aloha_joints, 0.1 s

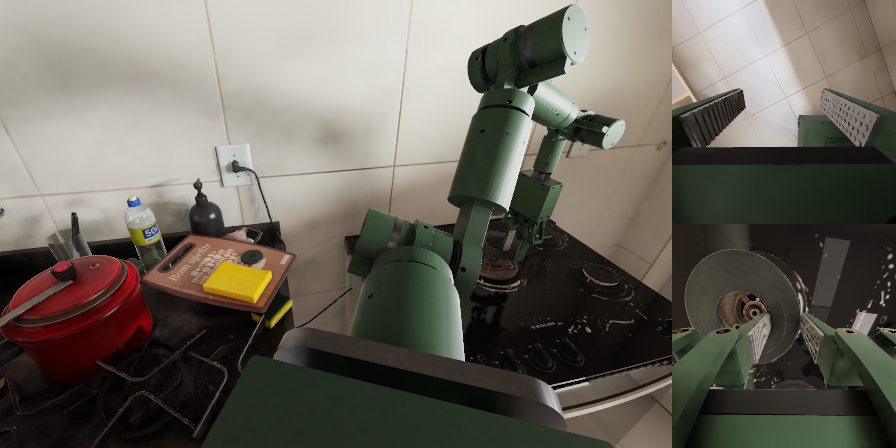R joints 102 50 -56 79 26 67 2, -220 -838 83, 0 0 -100, -56 83 0, 38. L joints -110 -92 106 -137 1 141 -15, 444 436 3, 28 0 -96, 1 -100 1, 85. Torso joints 172. Base. Head -76 31. Camera 66 -52 595, 21 -82 -53, -97 -25 1
[-1.918, -1.605, 1.843, -2.392, 0.020, 2.460, -0.270, 1.00, 1.780, 0.865, -0.974, 1.386, 0.459, 1.175, 0.031, 0.45, 0.172, 0.000, 0.000, 0.000, -1.321, 0.548]

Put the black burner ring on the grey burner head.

[-1.918, -1.605, 1.843, -2.392, 0.020, 2.461, -0.270, 1.00, 1.819, 0.832, -0.983, 1.398, 0.470, 1.120, 0.028, 0.37, 0.172, 0.000, 0.000, 0.000, -1.322, 0.548]
